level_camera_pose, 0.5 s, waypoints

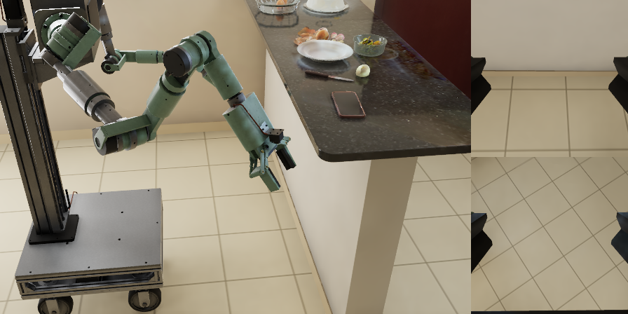R 106 643 915, 52 82 -26, -45 0 -89, 75. L -3 1110 2286, 72 69 7, 12 -3 -99, 75. Base. Head -6 28. Camera 789, 0 54 84, 100 0 0
R526661479552582474455500411075 L499777822572569507512497401075 B500500500 E500500

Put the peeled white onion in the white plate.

B506524529
